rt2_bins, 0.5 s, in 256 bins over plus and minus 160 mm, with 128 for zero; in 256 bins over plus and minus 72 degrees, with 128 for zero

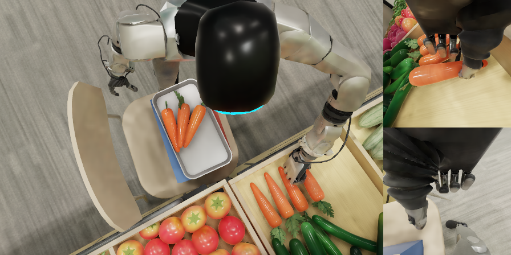R -47 -275 145, 30 55 -78, -1 82 57, 72, tips -17 -65 142, -16 -158 135, 5 -90 98, 16 -93 90, 31 -98 80. L 292 272 260, 32 62 -71, 51 -75 -43, 24, tips -13 90 135, -15 126 132, -3 95 93, 11 100 86, 25 101 78. Camera 230 -67 1159, -11 1 -99, 10 100 0

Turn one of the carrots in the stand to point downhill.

0 128 128 128 128 128 128 0 128 128 128 128 128 128 128 128 128 128 128 128 128 128 128 131 131 121 142 142 143 220 128 129 128 128 128 128 128 128 128 128 128 128 128 128 128
